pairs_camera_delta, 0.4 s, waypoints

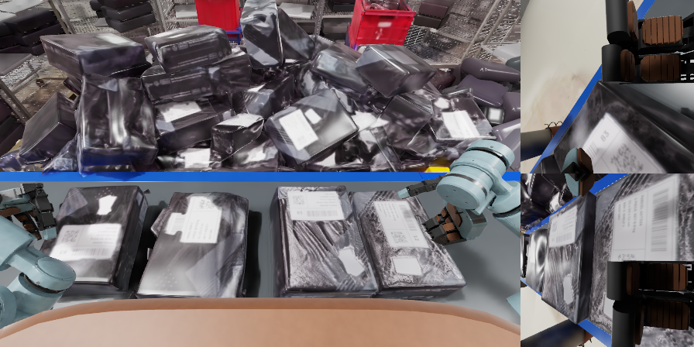R 403 107 665, -87 18 45, -39 -82 -41, 145, tips -79 -43 124, -136 -217 71, -110 -229 67, -14 -82 62, 5 -92 53. L -558 167 623, 49 87 -7, -69 44 58, 147, tips -81 48 121, -122 217 77, -92 222 83, -12 83 62, 8 92 53. Base. Head 0 49. Camera 723, 0 -66 -75

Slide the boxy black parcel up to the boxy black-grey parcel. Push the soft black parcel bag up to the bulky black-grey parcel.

R: position x=-25 y=+2 z=-2 rotation rx=+0.0 ry=+0.4 rz=-0.2 grip=-1 thumb thumb_x=-1 thumb_y=+0 thumb_z=+0 index index_x=-1 index_y=-1 index_z=-3 middle middle_x=-1 middle_y=-1 middle_z=-2 ring ring_x=+0 ring_y=+0 ring_z=-1 little little_x=+0 little_y=+0 little_z=+0 | L: position x=+12 y=-2 z=+0 grip=-1 thumb thumb_x=+0 thumb_y=-1 thumb_z=+0 index index_x=+0 index_y=+0 index_z=-1 middle middle_x=-1 middle_y=+1 middle_z=-1 ring ring_x=+0 ring_y=+0 ring_z=-1 little little_x=+0 little_y=+0 little_z=+0 | base forward=+0 left=+0 turn_left=-0.1 | head pan=+0.0 tilt=-0.2
